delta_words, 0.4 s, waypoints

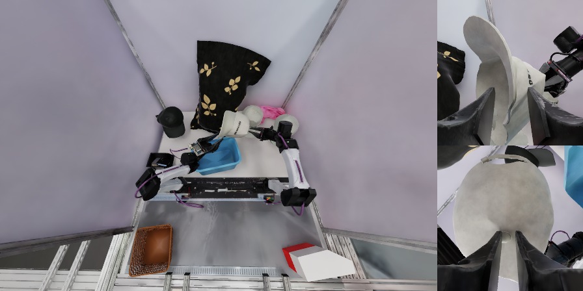R 190 626 457, -67 40 63, -21 70 -68, 16. L -17 569 372, 67 -65 35, 57 15 -80, 36. Camera 955, -2 87 49, 100 3 0

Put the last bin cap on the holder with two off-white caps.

R right 47 up 32 away 8 tipaway 7 ccw 3 tipright 18 close 16 L left 22 down 14 near 10 ccw 1 open 1
